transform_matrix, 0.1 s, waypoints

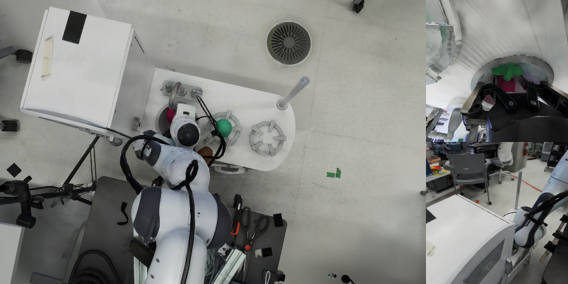R 571 175 -34, 16 24 -96, -79 61 2, 65. Camera 434 -4 1351, 8 2 -100, 28 -96 0
matrix: -0.589 -0.791 0.164 0.571 -0.753 0.611 0.245 0.175 -0.294 0.021 -0.956 -0.034; gripper: 0.065

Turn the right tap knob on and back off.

matrix: -0.595 -0.787 0.163 0.571 -0.749 0.616 0.244 0.177 -0.293 0.023 -0.956 -0.029
